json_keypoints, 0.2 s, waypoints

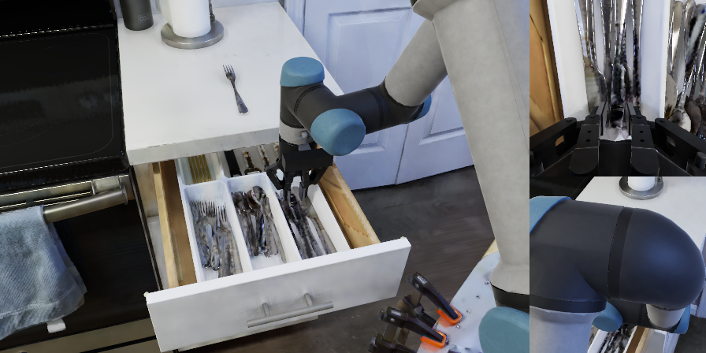R 544 -199 -125, 0 0 -100, 72 70 0, 23. Camera 199 470 584, 40 -63 -66, -85 -53 0
{"arm": {"points": [543.5, -198.9, -4.7, 528.2, -213.6, -124.8, 559.1, -183.5, -124.7]}}

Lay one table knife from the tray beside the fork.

{"arm": {"points": [544.3, -198.3, -8.9, 529.0, -212.7, -128.9, 559.9, -183.1, -128.8]}}
